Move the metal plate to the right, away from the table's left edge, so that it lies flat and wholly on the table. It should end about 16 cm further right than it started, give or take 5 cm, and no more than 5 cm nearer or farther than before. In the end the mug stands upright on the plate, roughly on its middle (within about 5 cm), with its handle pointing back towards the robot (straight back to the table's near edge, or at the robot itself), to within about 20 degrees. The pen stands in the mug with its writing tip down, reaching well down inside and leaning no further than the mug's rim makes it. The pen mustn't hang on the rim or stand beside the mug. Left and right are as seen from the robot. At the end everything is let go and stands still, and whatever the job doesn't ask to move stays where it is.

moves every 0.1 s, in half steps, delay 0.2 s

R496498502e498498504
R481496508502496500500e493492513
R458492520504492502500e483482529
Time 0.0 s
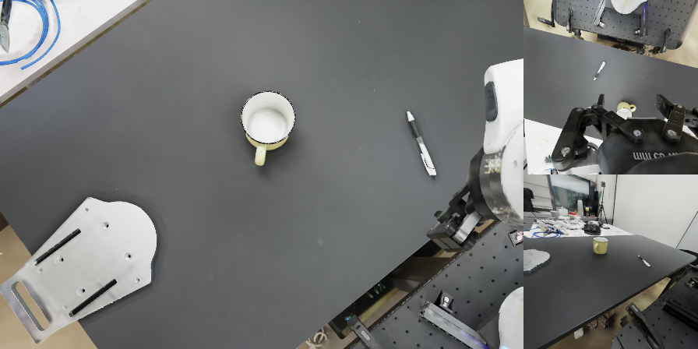C583 R561646266510599508437513423088e647581186

R435490530506488503500e472474546
R416490537506484505500e461470557
R398490539508482505500e450468568
R378494541509480507500e439470575
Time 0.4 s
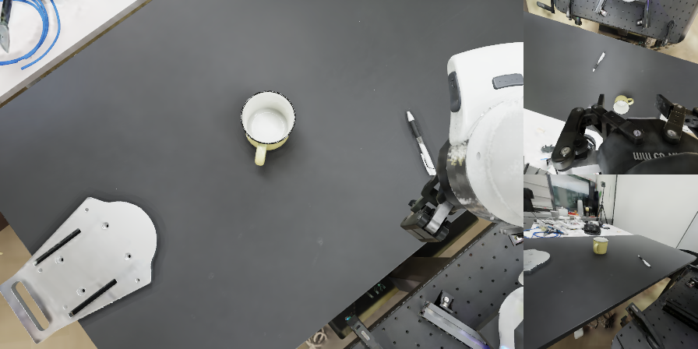C583 R548645271506599513444514418088e642577193

R360500540509476507500e425474580
R342508536511474509500e410480582
R327518529511472509500e397490581
R314530518511470509500e385500576
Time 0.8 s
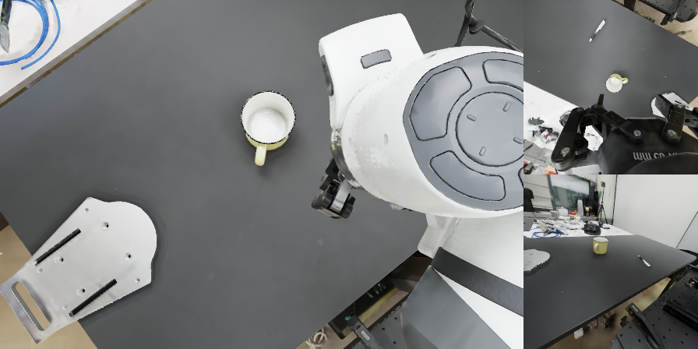C583 R519645279497598520458518411088e626573208

R305544505511468509500e373514569
R300556492513468511500e368528561
R300570470513468513500e365544546
R301582452513466513500e365558532
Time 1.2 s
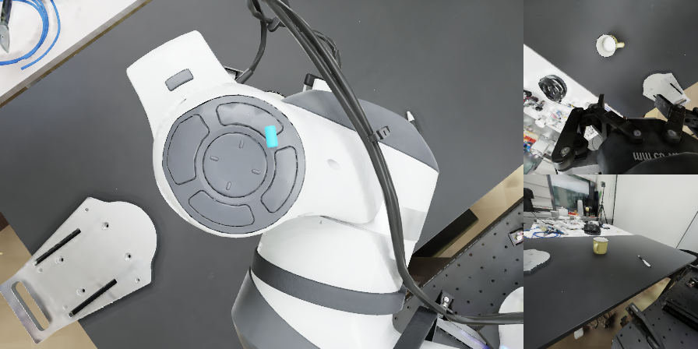C583 R479655279484595527480523405088e602575222

R311594435511466511500e364572518
R322604422511466511500e371584507
R337610407511464513500e382592496
R357616393511466513500e395598485
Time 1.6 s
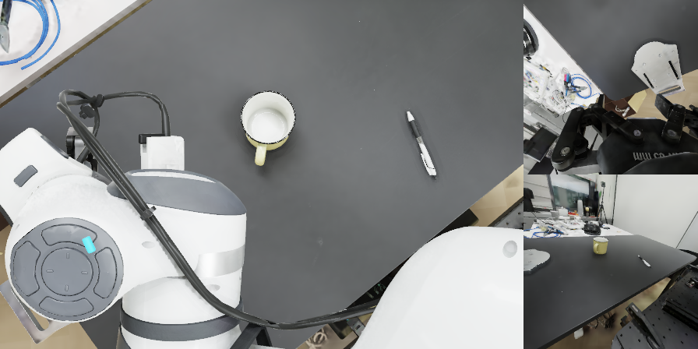C583 R439676265469591528503530405088e575589227

R379618387509466511500e408602476
R398616385509468511500e420602469
R416610384507470511500e435600466
R436604388505472510500e449594465
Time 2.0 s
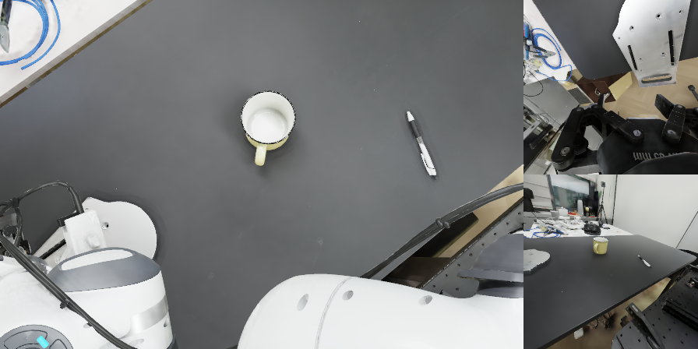C583 R413702239455586523525537410088e555609223

R453592397505476508500e461584468
R467578413505478508500e472572471
R476560430503484506500e480558476
R484542450502488504500e487542483
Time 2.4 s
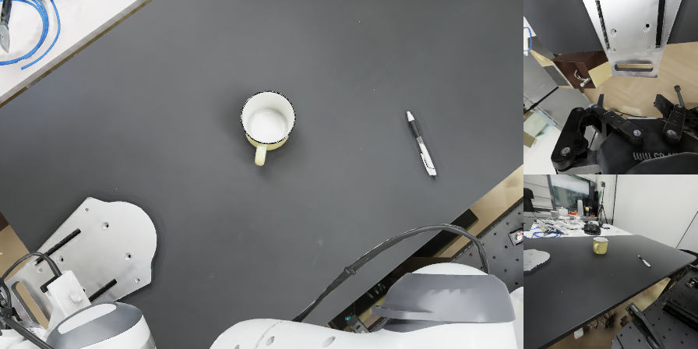C583 R403723216446583516540542418088e546626217

R490522473502492502500e493524491
R495504492e498508498
hold
hold
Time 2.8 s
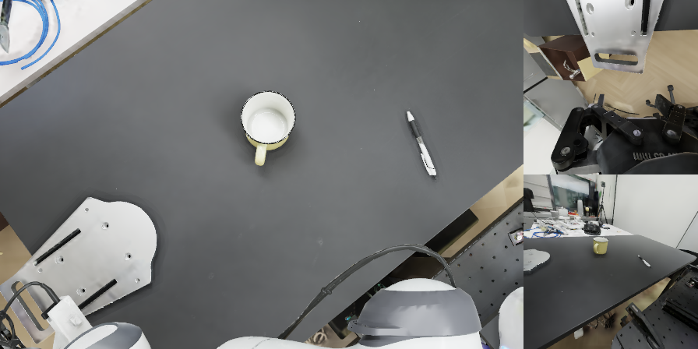C583 R402729209444582513544543421088e543634214

hold
hold
R498512502500500502460
R495528506498500502460
R493538509498500504460
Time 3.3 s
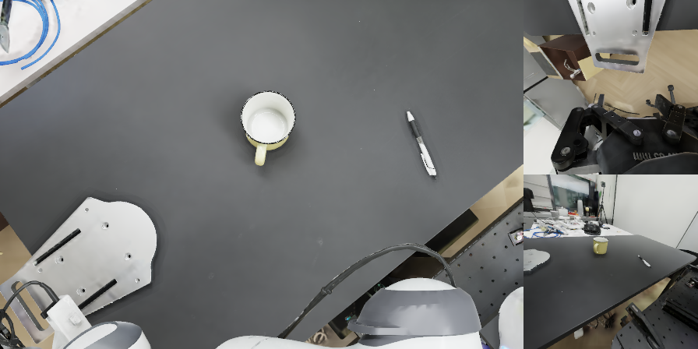C583 R401729209444581513544543421087e543635214

R489536509498500504460
R489530507498500504460
R490528505498500502460
R486528505498500502460
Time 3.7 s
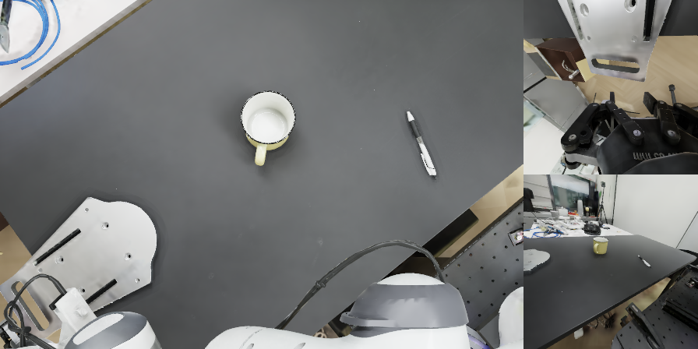C583 R400737211442581512543543421045e542641215

R484526505498500502466
R482526502500500500476
R484524503500500500486
R486520503500500498500
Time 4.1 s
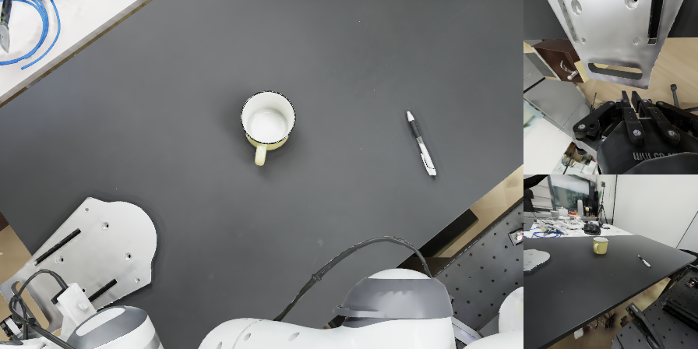C583 R398743212441580512543543420004e541649216

R490518505502500496500
R501510510507500493500
R511502511509500491500
R523502518513500485500
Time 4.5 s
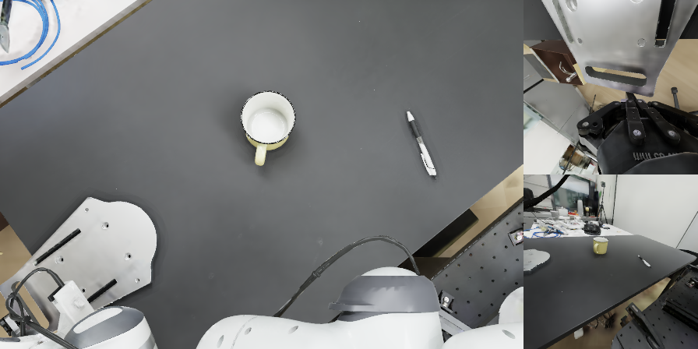C583 R396746214443581513544544421000e541655216

R530506529518500481500
R531508535516500481500
R531508535514500483500
R531506537512500483500
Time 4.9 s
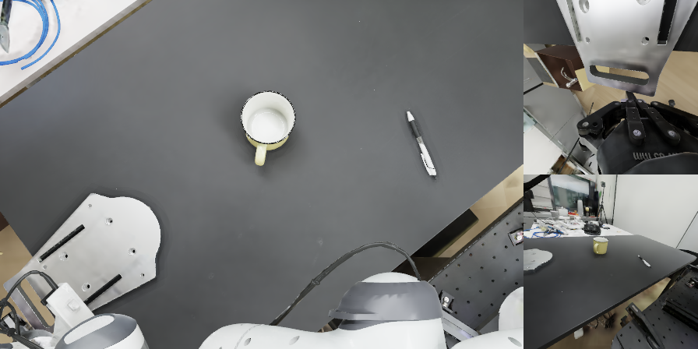C583 R400746217451585521549547426000e541652215

R531504539510500483500
R531502539503500484500
R531502537497500486500
R533502537493498485500
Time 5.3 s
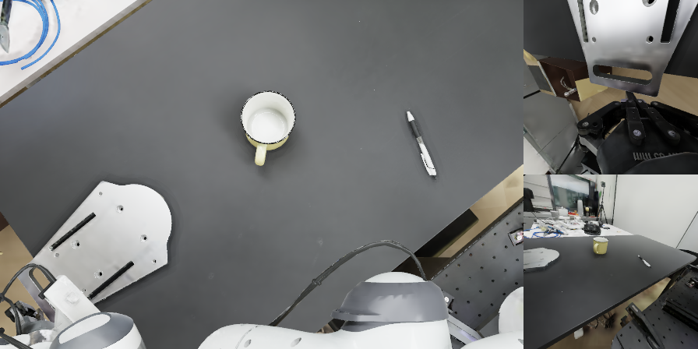C583 R405746223460588526554545429000e541648216

R533502537491498485500
R537502539489498485500
R541504542489498485500
R548506546489498483500
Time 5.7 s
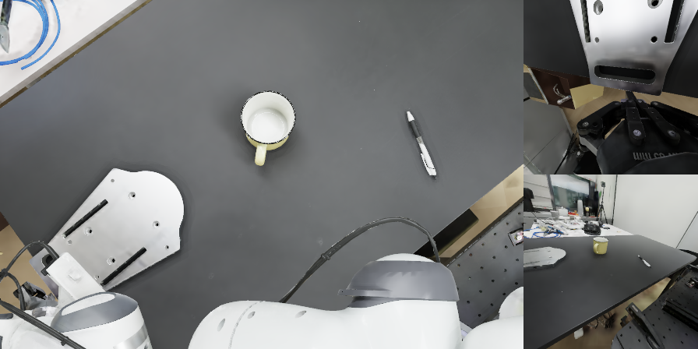C583 R411745230468593520559536428000e542642222

R552506549489500483500
R552504545489500483500
R549504540491498485500
R540498528493498489500
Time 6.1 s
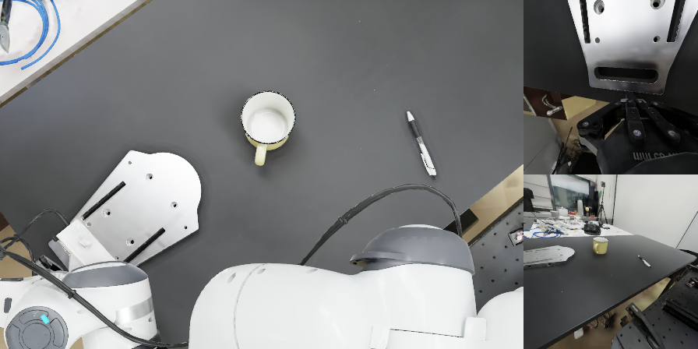C583 R420746239478597513563524426000e544637229

R530490519495500492500
R523470508497500494500
R520452506498502496500
R533438517496508498514
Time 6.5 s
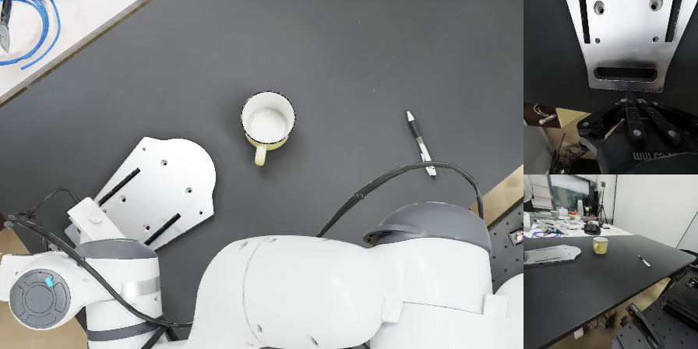C583 R425743243483598509564518426000e546631233

R546436528494512497507
R557438539494512495510
R555440539494514495500
R551454535494514495509
